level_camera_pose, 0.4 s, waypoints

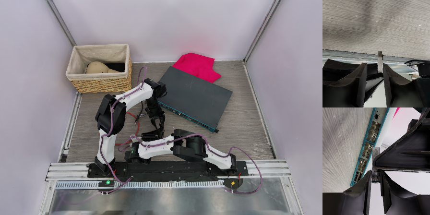R -25 870 359, 21 35 91, -17 -91 38, 13. L -35 873 386, 13 93 -33, 93 -1 36, 26. Camera 951, -2 87 50, 100 3 0
R494717340521535591483409538013 L491718347513593467593499536026

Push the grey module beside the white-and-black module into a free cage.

R493717339520533592482409537000 L490715352513594468593499536026
